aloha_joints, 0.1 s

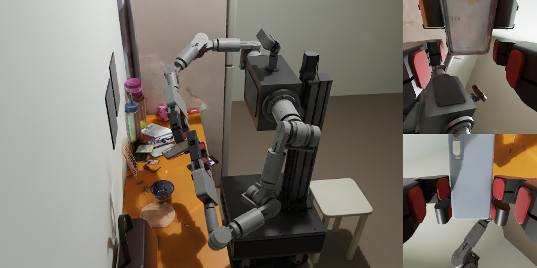R joints 3 94 143 49 20 45 10, 435 252 316, -9 91 -40, -35 -41 -84, 62. L joints -103 -75 65 -70 -124 111 -31, 380 243 336, 8 -89 44, 30 44 84, 106. Camera 493 1561 1273, -8 -82 -56, -99 10 0
[-1.804, -1.314, 1.141, -1.217, -2.172, 1.938, -0.541, 1.00, 0.060, 1.642, 2.489, 0.856, 0.351, 0.791, 0.179, 0.59]

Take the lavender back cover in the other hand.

[-1.815, -1.296, 1.139, -1.170, -2.174, 1.963, -0.520, 1.00, 0.083, 1.612, 2.483, 0.888, 0.347, 0.795, 0.182, 0.49]
